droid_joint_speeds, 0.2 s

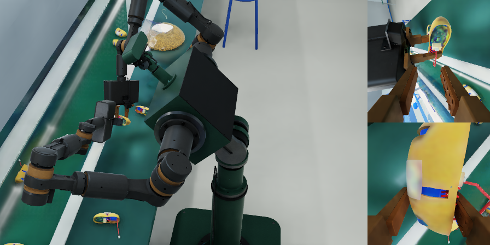R joints 78 79 136 117 129 -19 108, 443 -79 154, -6 49 -87, 65 68 34, 36. L joints -74 65 33 -125 5 -1 -10, 453 -5 211, -2 -86 -51, 10 50 -86, 22. Base. Camera -47 1417 1331, 13 -78 -61, -99 -16 0

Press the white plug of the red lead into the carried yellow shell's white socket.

[0.09, 0.17, -0.66, 0.23, -0.59, 0.13, -0.07, 0.60, 0.00, 0.00, 0.00, 0.00, 0.00, 0.00, 0.00, 0.69, 0.000, 0.000, 0.00]
